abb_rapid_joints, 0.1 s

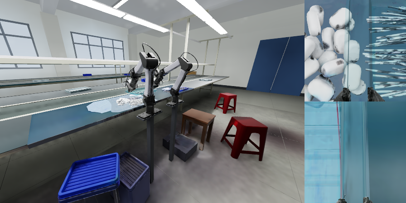R joints 3 66 38 -22 3 5, 315 -172 120, 64 -2 -77, -6 -100 -2, 13. L joints -15 84 52 -20 -9 -8, 374 110 120, 62 -1 -78, -5 -100 -3, 14. Camera -543 710 371, 66 -68 -32, -71 -70 0
T_ROB_R: MoveAbsJ [3.2,66.0,38.5,-22.1,2.7,5.3], vmax, fine, tool0;
T_ROB_R: g_MoveTo 13.1;
T_ROB_L: MoveAbsJ [-14.6,83.5,51.9,-20.3,-9.3,-8.4], vmax, fine, tool0;
T_ROB_L: g_MoveTo 13.9;

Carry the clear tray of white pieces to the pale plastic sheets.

T_ROB_R: MoveAbsJ [14.0,67.3,39.5,-24.7,11.5,14.5], vmax, fine, tool0;
T_ROB_R: g_MoveTo 0.0;
T_ROB_L: MoveAbsJ [-6.3,81.7,48.6,-17.5,-2.1,-1.4], vmax, fine, tool0;
T_ROB_L: g_MoveTo 0.0;
